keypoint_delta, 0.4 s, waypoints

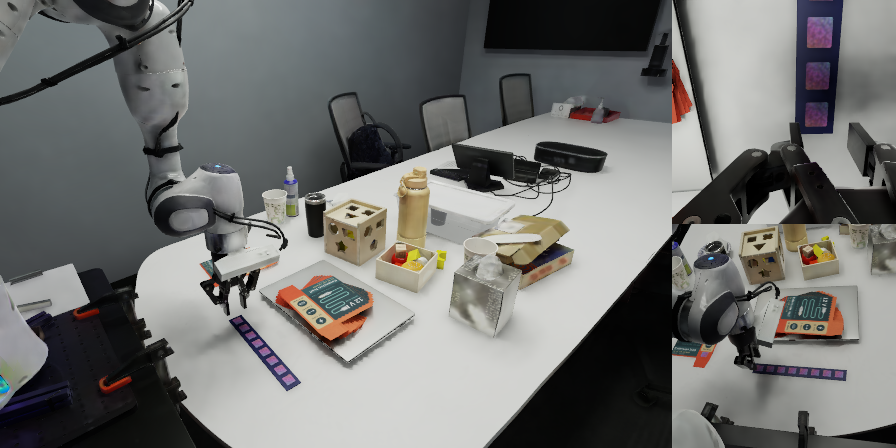R -250 584 756, -3 100 -1, -79 -2 -62, 39. Camera 629, -1 44 90, 100 2 0

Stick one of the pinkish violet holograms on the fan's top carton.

R501503497507500505500502499
